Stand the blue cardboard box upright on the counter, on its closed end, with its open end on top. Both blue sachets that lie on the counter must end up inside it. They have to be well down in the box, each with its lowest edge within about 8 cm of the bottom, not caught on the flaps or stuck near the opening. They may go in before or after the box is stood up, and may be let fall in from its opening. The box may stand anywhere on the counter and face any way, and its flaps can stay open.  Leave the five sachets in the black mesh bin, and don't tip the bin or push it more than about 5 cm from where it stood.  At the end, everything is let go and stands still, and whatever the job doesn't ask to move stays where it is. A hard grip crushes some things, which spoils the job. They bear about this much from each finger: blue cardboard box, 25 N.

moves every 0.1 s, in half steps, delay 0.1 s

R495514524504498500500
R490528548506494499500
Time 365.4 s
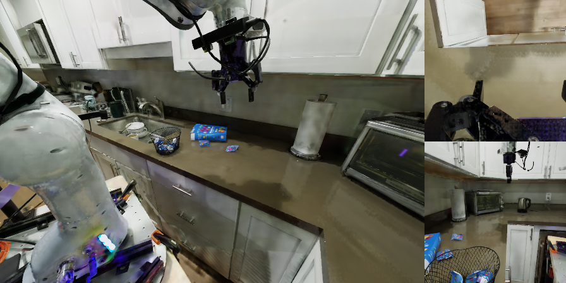C527 R523527359514598485418520554089e412453303

R483542572511492500500
R479550587513492501500
R477552588513494501500
R477550588513494501500
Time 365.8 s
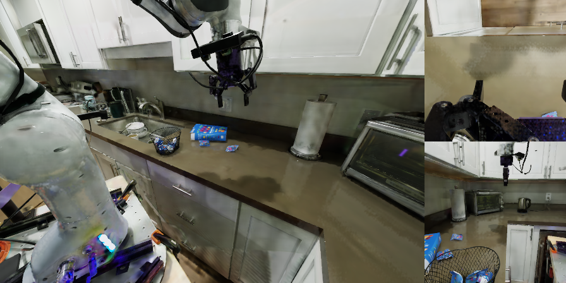C527 R521532368515598490416518551089e413453304

R477550590513494501500
R477550590513494501500
R482538571512496502500
R482540571512496502500
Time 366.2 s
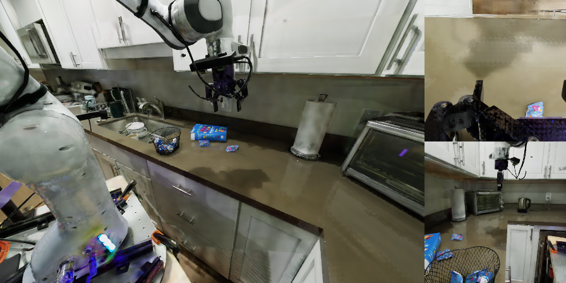C527 R517539380516599496414516548089e416452307

R482540575513496501500
R480546585513494501500
R481538569512496502500
R482540571512496502500
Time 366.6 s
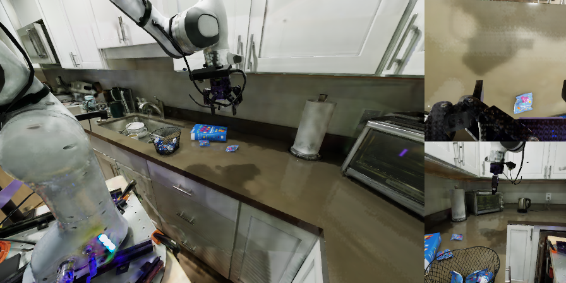C527 R515545390516599502412513545089e418452309

R482542575512496502500
R480546585514494503500
R481538569512496502500
R482542571512496502500
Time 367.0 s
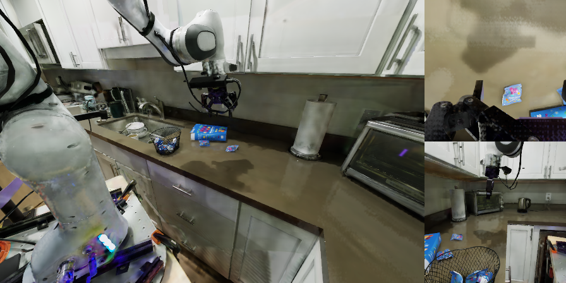C527 R512551401516598508410511542089e421452313

R484542574512496502500
R481546584513494501500
R484538570510496502500
R483542572510494502500
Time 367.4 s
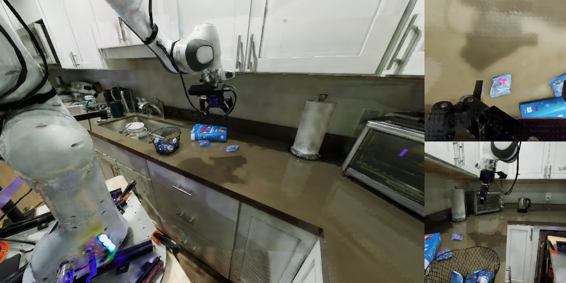C527 R510557411515598513409509540089e425452318

R485542576512494502500
R482544586514492503500
R487536571512492502500
R488538575510492502500
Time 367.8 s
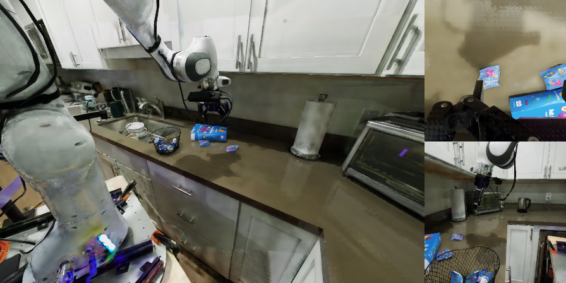C527 R507563420515597519408506538089e428453324

R491538580512490502500
R489542592513490501500
R492534577509490501500
R493538581509490501500
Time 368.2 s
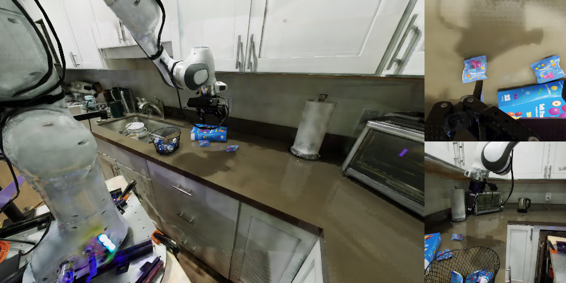C527 R504569430514596524406504535089e432454330

R493538586512490502500
R491542595513490501500
R495536580511490500500
R493538581511490500500
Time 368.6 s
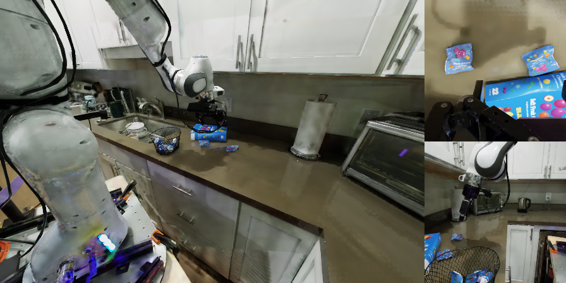C527 R501575440512595529405503531089e435456337

R495536580511490500500
R496534578511492500500
R496530573509492501500
R500522556507494501500
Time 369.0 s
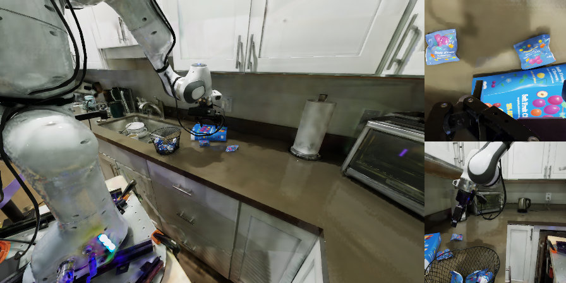C527 R499580449511593534404502528089e438459344

R501518549507494501500
R504514544507496501500
R503510542506496499500
R504510540506496499500
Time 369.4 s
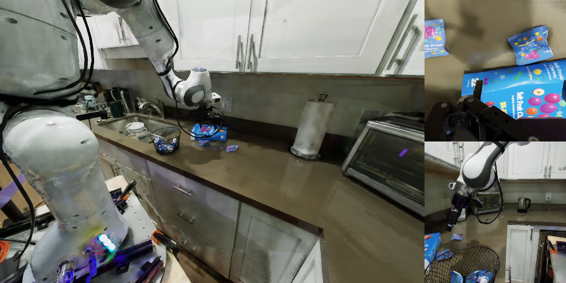C527 R498583454510593536403501526089e440462348

R505510537506496499500
R504510535504496500500
R503510533504496500500
R505508533504496500500
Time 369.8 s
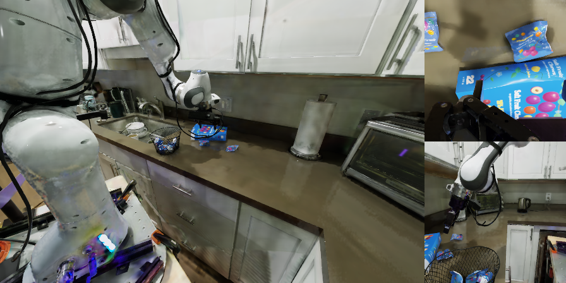C527 R497585457510592537403500525089e442463350

R505504528504496500500
R508502523
R508500518
R509498516
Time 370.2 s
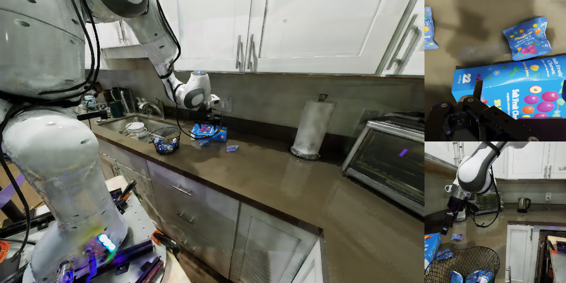C527 R497586459510592538403500524089e442464351

R508498514
R508498514
R507500512
R506500508
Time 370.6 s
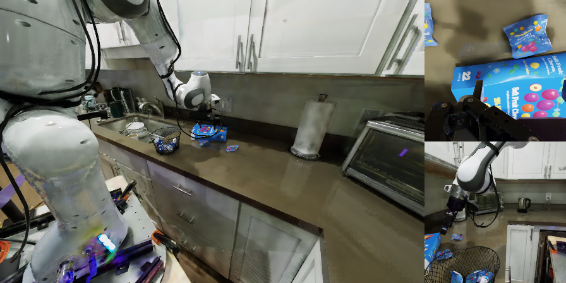C527 R497586460509592539403500524089e443464352

R504502505
hold
hold
hold
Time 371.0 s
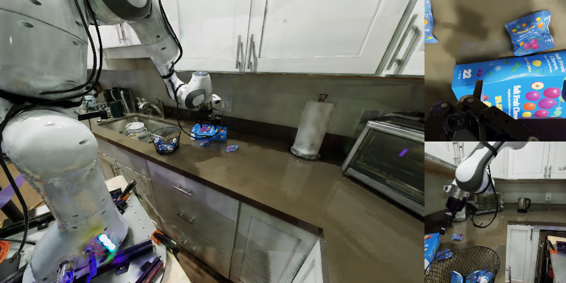C527 R498586461509592539403500523089e443465353

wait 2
R493510499494494501500
R488522498487488501500
R478542499475478502500
R473554498468472503500
R480546500472476501500
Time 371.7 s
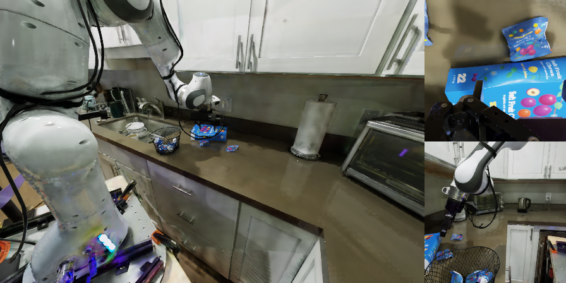C527 R496589461506593535402500517089e444466354

R488542498472478501500
R491538495473480498500
R495534493473480498500
R495530493475482498500
